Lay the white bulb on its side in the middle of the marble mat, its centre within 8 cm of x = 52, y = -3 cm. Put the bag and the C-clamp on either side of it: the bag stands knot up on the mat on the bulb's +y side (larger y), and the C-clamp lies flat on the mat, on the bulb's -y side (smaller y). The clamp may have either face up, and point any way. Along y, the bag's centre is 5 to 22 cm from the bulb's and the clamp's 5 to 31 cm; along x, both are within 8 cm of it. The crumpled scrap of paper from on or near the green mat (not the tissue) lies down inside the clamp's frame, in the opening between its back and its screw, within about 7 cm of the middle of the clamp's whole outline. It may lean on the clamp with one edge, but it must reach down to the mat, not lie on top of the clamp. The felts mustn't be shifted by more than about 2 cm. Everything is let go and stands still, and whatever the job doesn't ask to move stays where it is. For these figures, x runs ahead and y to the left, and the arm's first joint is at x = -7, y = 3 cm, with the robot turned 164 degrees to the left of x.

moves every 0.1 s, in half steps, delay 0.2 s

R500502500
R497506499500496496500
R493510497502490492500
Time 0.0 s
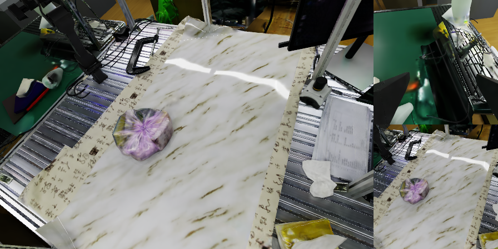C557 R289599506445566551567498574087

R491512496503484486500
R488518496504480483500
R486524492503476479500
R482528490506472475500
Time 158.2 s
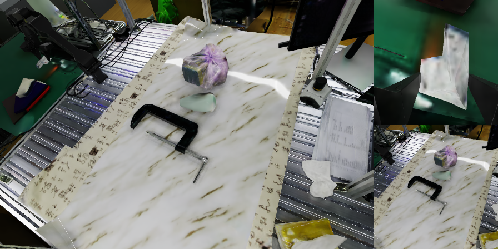C557 R251663498493595470403500523057

R502416425508484512500
R508418424506484513500
R513422420505482511500
R521426418505482511500
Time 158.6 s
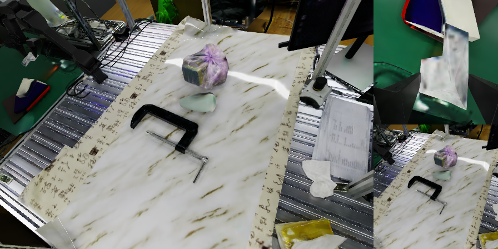C557 R251643482489596474401492511057

R527428419506482513500
R533432418506482513500
R538434419506482513500
R526460451503490508500
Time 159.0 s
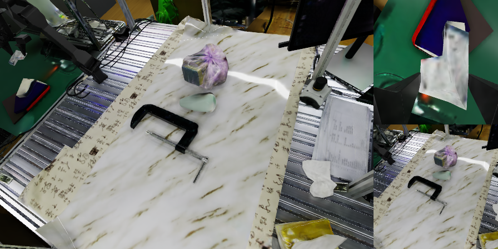C557 R254629468485596476401484500057

R509488485
hold
hold
hold
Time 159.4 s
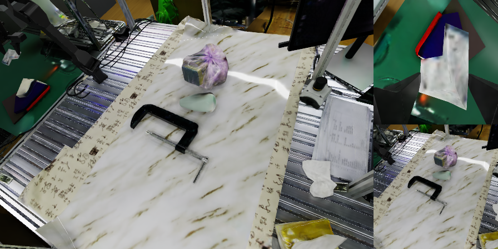C557 R259621458481595477403478492057

hold
R500500496
R496502483499498498500
R492502469
R487504454497494499500
R485506436497492499500
R485508420496490498500
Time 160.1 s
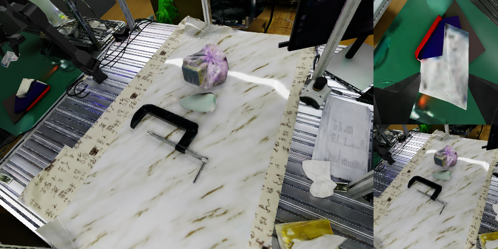C557 R258621455482595476403479491057

R487508404498490497500
R492510391497490495500
R497510376495488496500
R506512364495486496500
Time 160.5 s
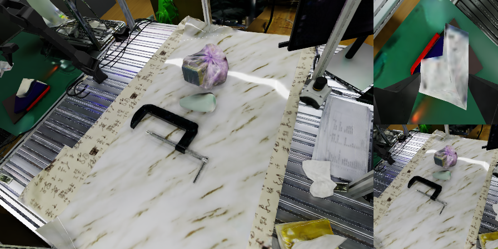C557 R255623437485595473403481484057

R517514352496484493500
R532514342496484493500
R545516336496484493500
R563516330496482493500
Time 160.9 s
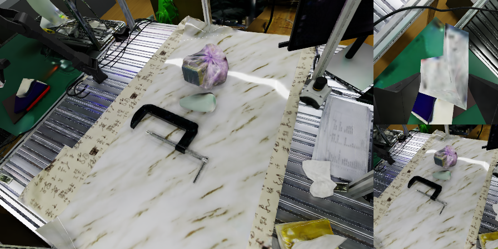C557 R257626409492595470405484475057

R583518329496482490500
R603518330498482489500
R622520335498480489500
R641520342498480489500
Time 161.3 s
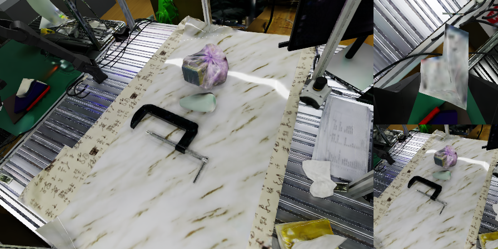C557 R271629375501595468408488464057

R660520353500480488500
R677520369500480488500
R691518386502480489500
R701520403502480489500
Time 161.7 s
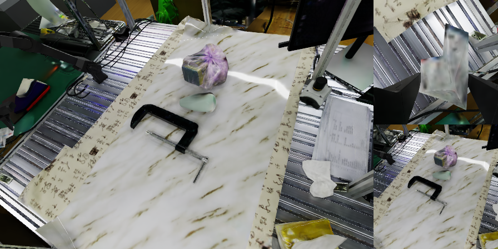C557 R296633348511594468412494453057

R713522424504478488500
R717522446505480490500
R719520465505480490500
R721520486505482490500
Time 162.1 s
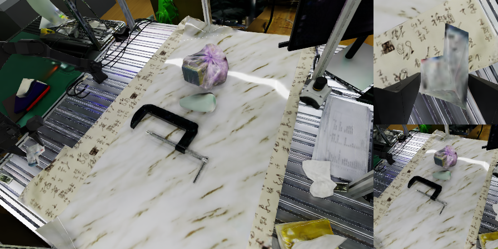C557 R336637328522594473420501441057

R715520506506482491500
R705520524507482493500
R694518540507482493500
R681516551507484493500
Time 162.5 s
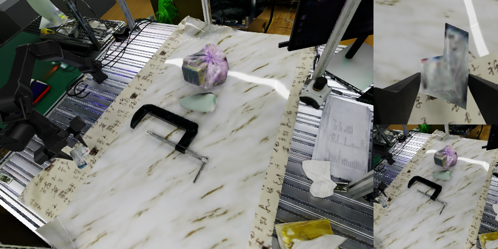C557 R380642325530593480428509431057

R666514560508486495500
R652516567508486495500
R634514569507486496500
R616512566505488497500
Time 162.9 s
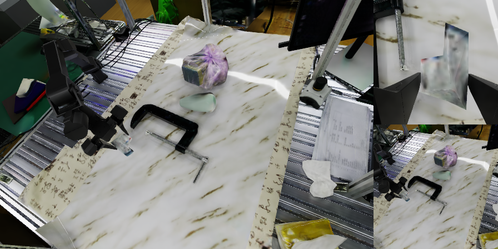C557 R416645334535593489437515424057

R597512564506490498500
R580510558506492498500
R561506547503494498500
R543504534
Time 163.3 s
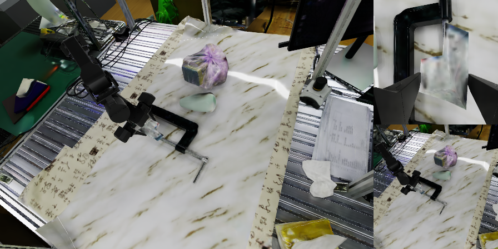C557 R442648350538592497445520419057

R522504519
R507500507
hold
hold
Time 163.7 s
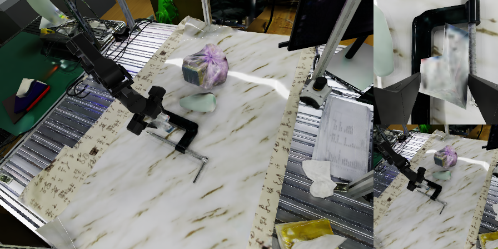C557 R450649356539592499447521418057

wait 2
R499504498501500502500
R498508497
R499510498502500503500
R499510498
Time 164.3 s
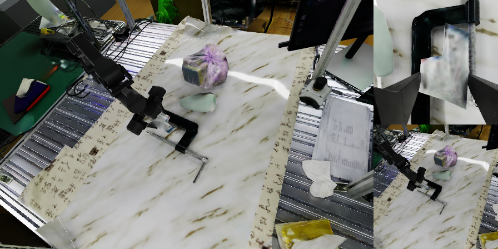C557 R450650356538592499446521418057

R499510498502500503500
R499510498502500503500
R499508498502500503500
R499508498502500503500
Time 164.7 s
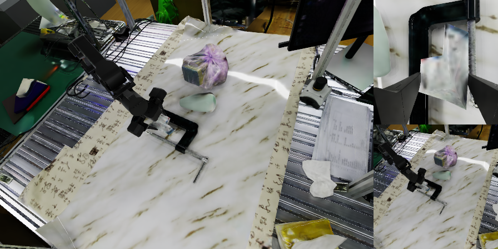C557 R449651355537593500446521419057

R499510498
R499512498502500503500
R499510498
R499506498502500503500
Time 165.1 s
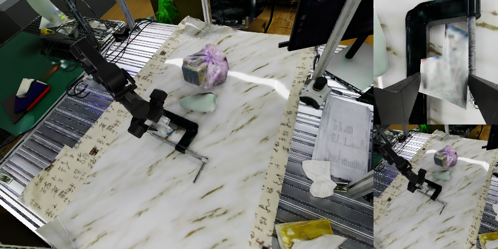C557 R449653355534594501445521419057

R499506498
R500508500
R500512500
R498512501
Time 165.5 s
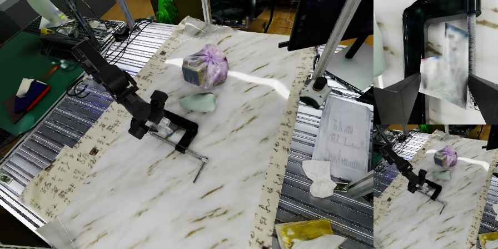C557 R449654355533594502445521419057

R498510501
R500510500
R500510500
R500510500
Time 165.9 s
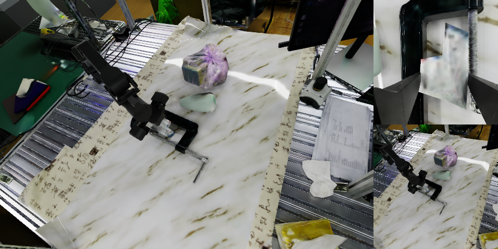C557 R449656355533594502445521420057

R500510500
R500510500
R500510500
R498510501
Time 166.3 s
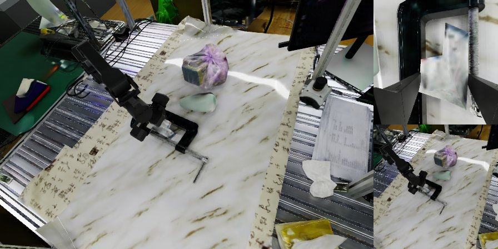C557 R449658355533594502445521419057

R498510501
R500512500
R500510500
R500508500
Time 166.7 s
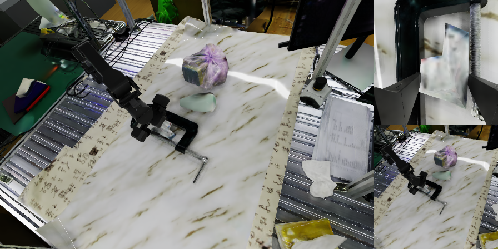C557 R449660355533594502445521420057

R500510500
R500512500
R498510501
R500500500
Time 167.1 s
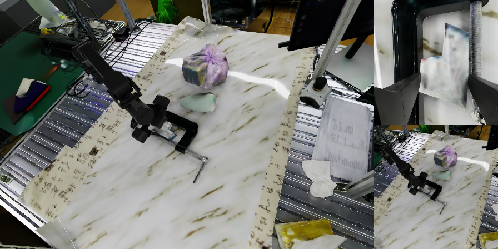C557 R449661355533594502445521419057

hold
hold
hold
R498504501
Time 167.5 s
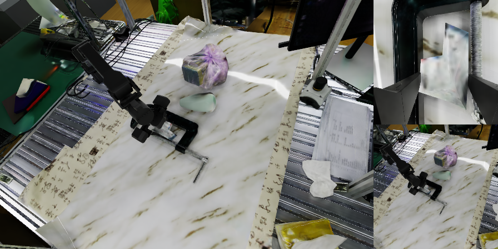C557 R449661355533594502445521419057

R500502500500500500514
R500500500500500500513
R498498501500500500508
hold
R497474499
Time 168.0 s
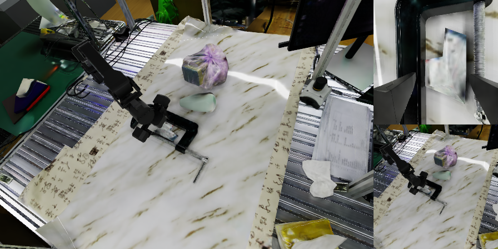C557 R449661355534594503445522419070

R499446498
R487414513500500500517
R474396526499500498517
R465390534499500498507
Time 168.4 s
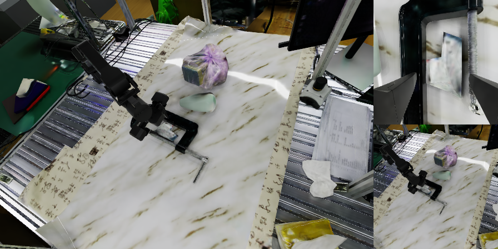C557 R449656355533594502445521419069

R461390536
R476434522
R493476507
hold
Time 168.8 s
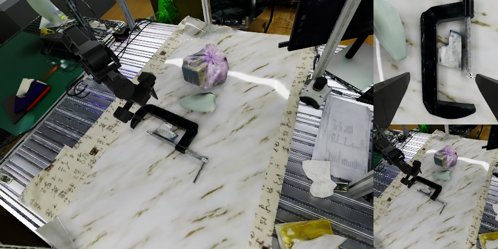C557 R443634361533594501445521419086

hold
hold
hold
hold
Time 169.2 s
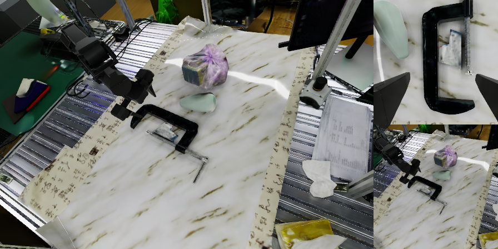C557 R442633361533594502445521419086

hold
hold
hold
hold
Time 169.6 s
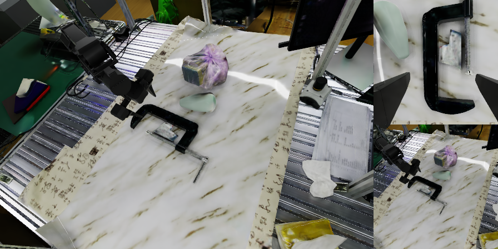C557 R442632361533594502445521419086

hold
hold
hold
hold
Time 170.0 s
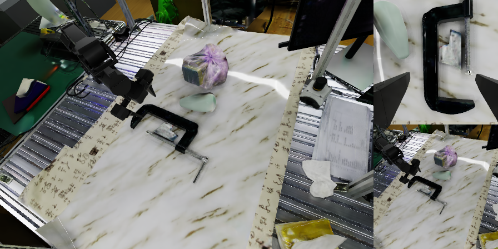C557 R442632361533594502445521419086

hold
hold
hold
hold
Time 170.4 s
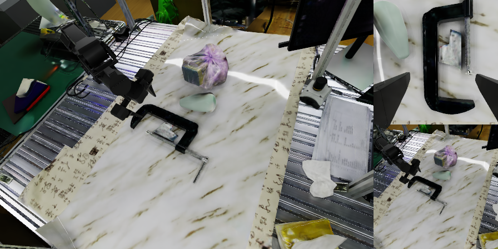C557 R442632361533594502445521419086

done
